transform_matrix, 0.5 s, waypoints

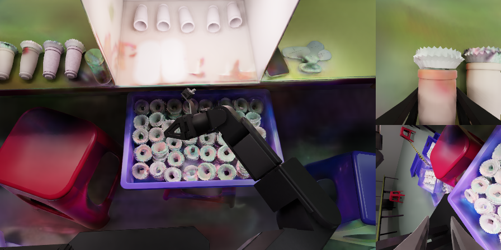R 418 -161 31, -3 86 -51, 42 -45 -79, 29. L 689 453 48, 59 5 -80, 9 -100 1, 47. Camera 107 -176 750, 42 -5 -91, -5 -100 3
right matrix: 0.906 0.421 -0.033 0.418 0.241 -0.451 0.859 -0.161 0.347 -0.787 -0.510 0.031; gripper: 0.029
left matrix: 0.800 0.089 0.593 0.689 0.075 -0.996 0.049 0.453 0.595 0.006 -0.803 0.048; gripper: 0.047

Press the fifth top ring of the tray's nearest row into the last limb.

right matrix: 0.907 0.421 -0.025 0.418 0.234 -0.452 0.861 -0.161 0.351 -0.786 -0.508 0.031; gripper: 0.030
left matrix: 0.812 0.085 0.578 0.702 0.070 -0.996 0.047 0.456 0.580 0.002 -0.815 0.036; gripper: 0.003
